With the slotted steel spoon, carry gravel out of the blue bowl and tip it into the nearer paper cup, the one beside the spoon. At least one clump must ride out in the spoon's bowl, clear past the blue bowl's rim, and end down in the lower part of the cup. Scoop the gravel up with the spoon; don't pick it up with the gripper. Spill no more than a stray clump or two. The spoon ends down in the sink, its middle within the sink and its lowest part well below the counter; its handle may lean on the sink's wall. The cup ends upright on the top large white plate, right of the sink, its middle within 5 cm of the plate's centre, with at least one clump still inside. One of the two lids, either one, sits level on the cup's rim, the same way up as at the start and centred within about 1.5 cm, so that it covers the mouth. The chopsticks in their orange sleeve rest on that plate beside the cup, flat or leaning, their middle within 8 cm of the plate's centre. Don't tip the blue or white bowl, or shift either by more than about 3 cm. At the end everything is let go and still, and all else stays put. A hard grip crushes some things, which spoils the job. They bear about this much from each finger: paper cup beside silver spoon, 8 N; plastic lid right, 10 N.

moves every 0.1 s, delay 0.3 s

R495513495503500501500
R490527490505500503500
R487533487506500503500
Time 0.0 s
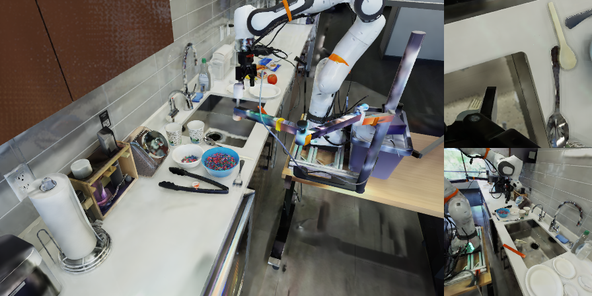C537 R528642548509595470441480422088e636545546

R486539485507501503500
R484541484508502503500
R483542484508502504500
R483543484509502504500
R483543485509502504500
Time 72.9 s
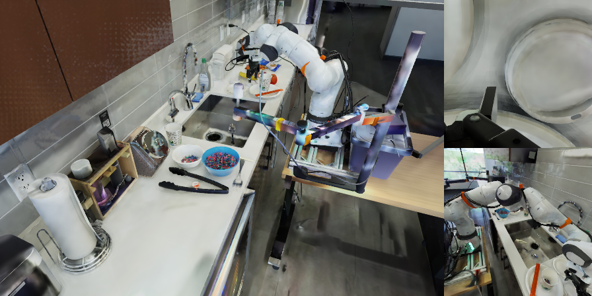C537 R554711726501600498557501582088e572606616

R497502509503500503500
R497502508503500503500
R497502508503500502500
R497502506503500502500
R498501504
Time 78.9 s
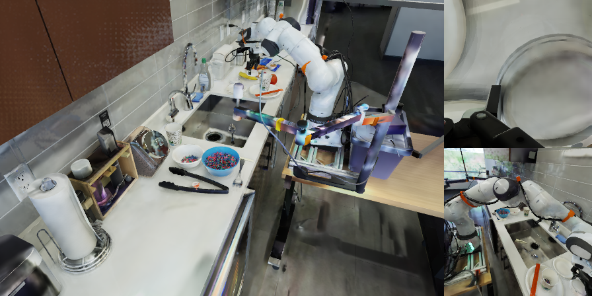C537 R553695731498600505557498582082e573598613

R537484436495500500500
R535496440496500500500
R526502452
R522503459
R520502465
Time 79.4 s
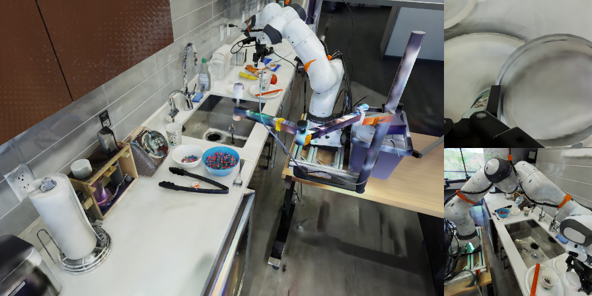C537 R563679720498600503558499582082e574581603

R519500469
R517499472
R515498475
R513497478
R512497480
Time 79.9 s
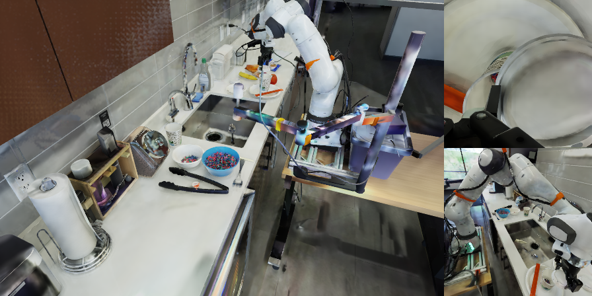C537 R570681709499600501558500582082e575573596

R511497482
R511497482
R511497483
R509497485
R507496488
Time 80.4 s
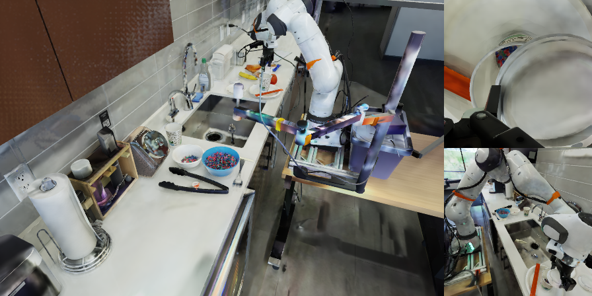C537 R573681705498600501558500582082e576570593

R506496490
R505496491
R505497491
R505497491
R504497492
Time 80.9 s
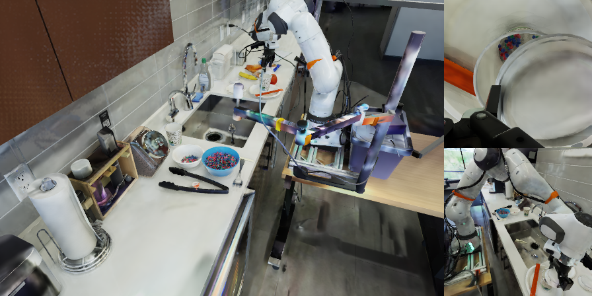C537 R574681703498600501558500582082e577569592

R502497495
R501498497
hold
hold
hold
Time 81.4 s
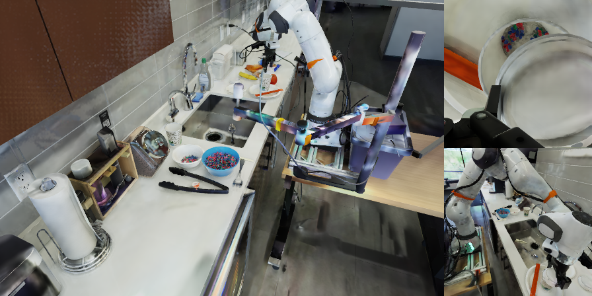C537 R576681701499600501557500582082e578567591

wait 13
R496505499
R492508497
R491508496
R490510495
R492510496
R493510495
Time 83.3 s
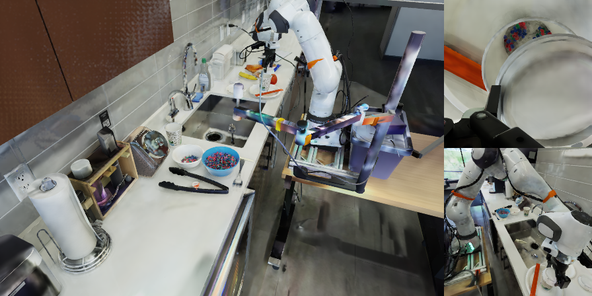C537 R575681700499600501557500582082e578567590

R495508496
R496509496
R497510497
R497511497
R497509498500502503500
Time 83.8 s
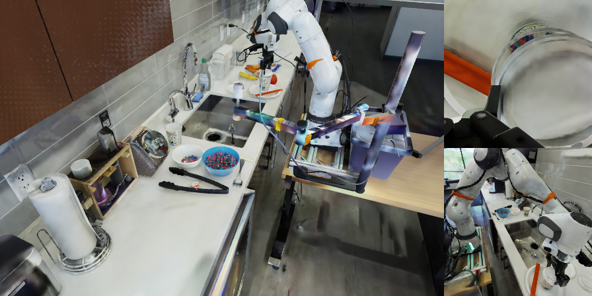C537 R573684700501600501556499583082e576568590

R497506498500502503500
R498504499500502503500
R497503499500502503500
R497503499500502503500
R497503498500502503500
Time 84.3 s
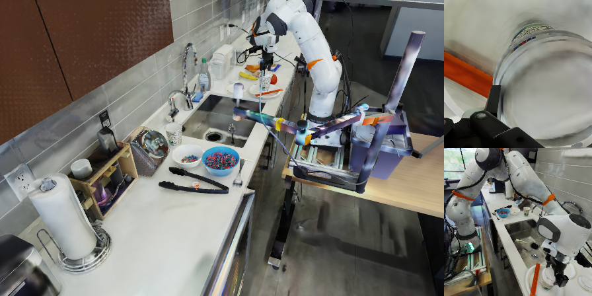C537 R573686699501600501556498583082e575569590

R498502499
R499502499
hold
hold
hold
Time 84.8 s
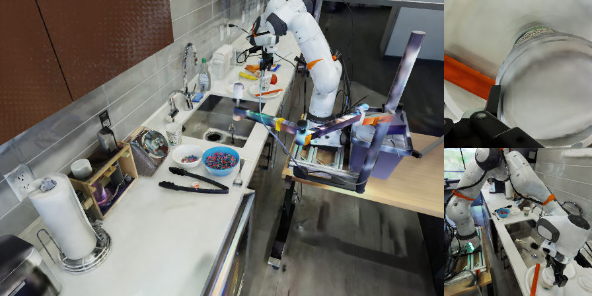C537 R572687699500600501558499582082e575569591

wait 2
R499498499
R499498499
R500498499
R500498499
R500498499
hold
R500499499500499500506
R500500499499499500506
R501500499499499500505
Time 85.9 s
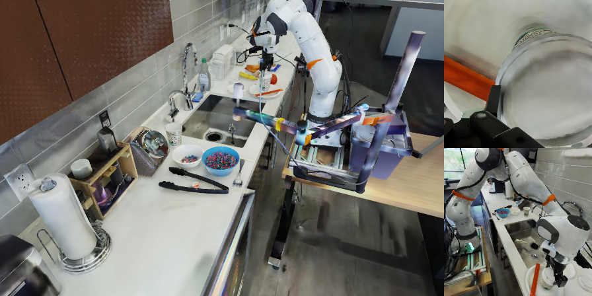C537 R572687699499600501558500581082e575569591

hold
hold
hold
hold
hold
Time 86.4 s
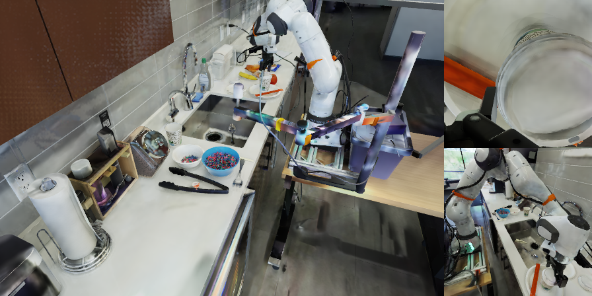C537 R572687699499600501558500582088e576569591

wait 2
R500481499
R500462499
R500442500
R499429500
R497445498
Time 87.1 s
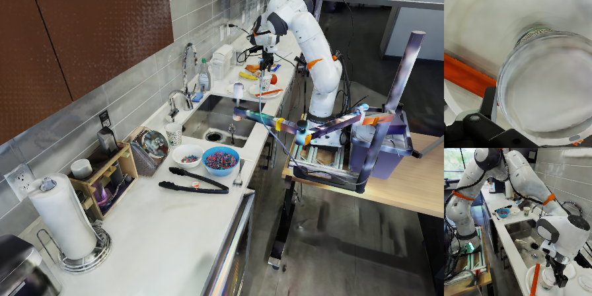C537 R572686699499600501557500582088e577568590

R497467497500503499500
R498488497500503498500
R499499498500503497500
R500502498500503496500
R500502499500503496500
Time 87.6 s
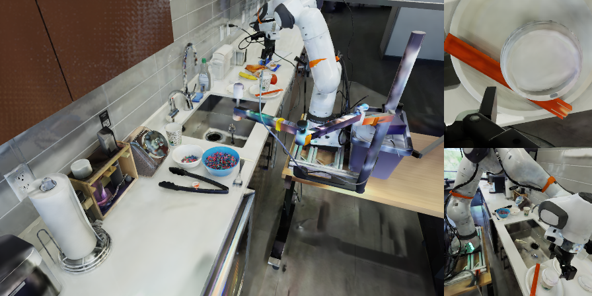C537 R572666699495600500555502584088e583561586

R500502499501503496500
R501502501501502497500
R502501502
R503501503
R502500503
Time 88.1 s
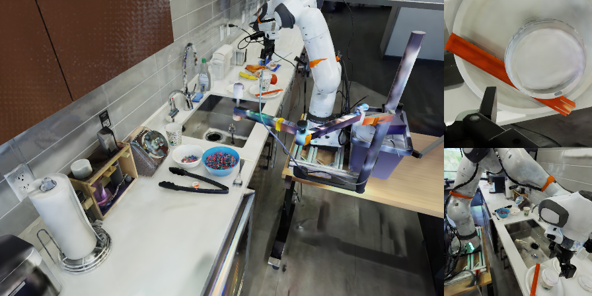C537 R571666698497600500557501582088e583561585

R501499503
R499499502
R499499502
R498499502
R498499502
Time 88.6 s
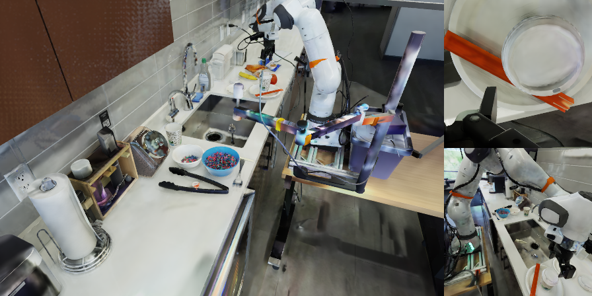C537 R572667699499600500557500582088e582561585

R499499502
R499499502
hold
hold
hold
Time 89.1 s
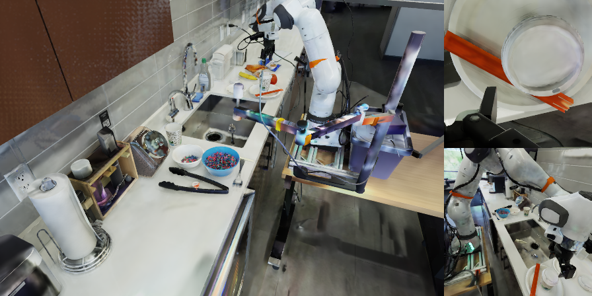C537 R572667699499600501557500582088e582561585

hold
hold
hold
hold
hold
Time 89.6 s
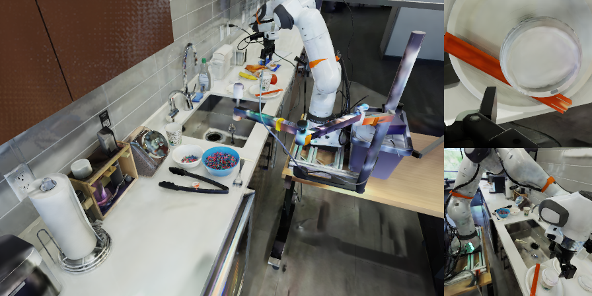C537 R572666699499600501557500582088e582561585

done
